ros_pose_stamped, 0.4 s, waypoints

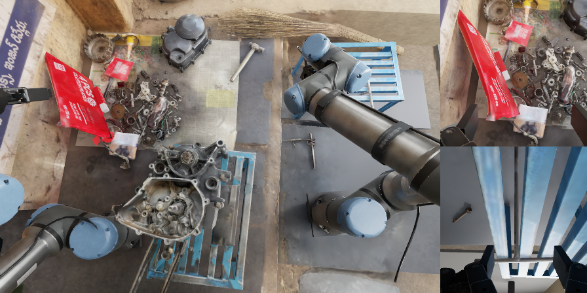R 467 -480 287, -4 -63 -77, 100 -7 0, 60. L 372 451 587, 48 -2 -88, -3 -100 1, 88. Camera 85 -2 1119, 22 1 -98, -8 -100 -2
right_pose: {position: {x: 0.4668, y: -0.4805, z: 0.2869}, orientation: {x: 0.689, y: 0.641, z: -0.246, w: 0.231}}
right_gripper: {position: 0.0598}
left_pose: {position: {x: 0.3723, y: 0.4509, z: 0.5869}, orientation: {x: 0.969, y: -0.012, z: 0.246, w: 0.010}}
left_gripper: {position: 0.0876}

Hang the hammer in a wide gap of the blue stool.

right_pose: {position: {x: 0.5211, y: -0.3929, z: 0.2960}, orientation: {x: 0.629, y: 0.734, z: -0.166, w: 0.193}}
right_gripper: {position: 0.0601}
